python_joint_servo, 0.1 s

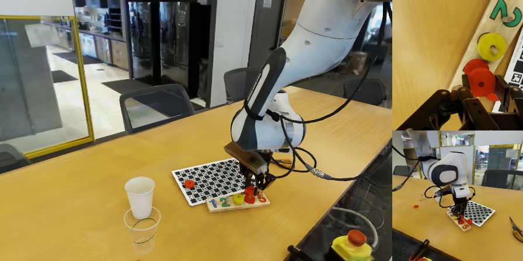R joints -9 17 -14 -146 16 166 63, 417 -200 62, 5 0 -100, 98 -19 5, 37. Camera 105 450 593, 60 -68 -42, -74 -68 4
arm.servo_j([-0.160, 0.301, -0.239, -2.545, 0.287, 2.891, 1.107])
arm.gripper.move(0.037)

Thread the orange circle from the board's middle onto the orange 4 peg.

arm.servo_j([-0.159, 0.293, -0.241, -2.544, 0.286, 2.886, 1.108])
arm.gripper.move(0.000)
